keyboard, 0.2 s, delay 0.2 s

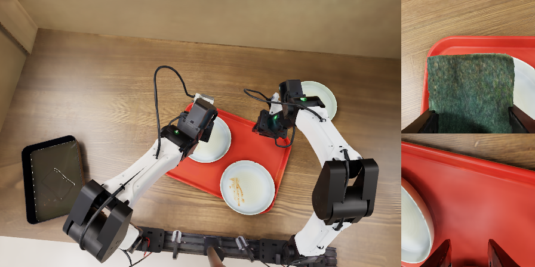R 204 848 285, -38 92 6, 90 38 -22, 27. L 6 793 302, 17 80 57, 95 2 -31, 45. Camera 924, 1 95 31, 100 -1 0

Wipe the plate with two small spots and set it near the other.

R> a15 f2 s3 q2 L> a14 f7 w1 x10
